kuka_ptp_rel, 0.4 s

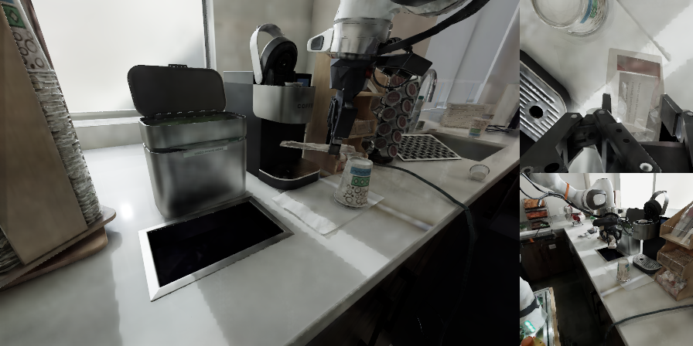R joints -2 -3 15 -126 -2 127 -33, 531 111 183, 8 -2 -100, -72 69 -7, 50. Camera 265 487 313, 74 -53 -42, -57 -82 3

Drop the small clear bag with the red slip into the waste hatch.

PTP_REL {A1 3.16, A2 5.68, A3 2.62, A4 3.81, A5 -4.20, A6 1.55, A7 2.64}
GRIP(10.4)
